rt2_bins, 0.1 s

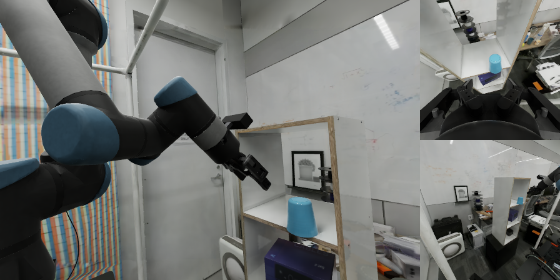R 477 -157 155, 69 -6 -72, -17 -98 -8, 85. Camera 142 -458 254, 57 82 3, 82 -57 -7

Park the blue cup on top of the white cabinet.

0 135 121 120 125 120 134 0
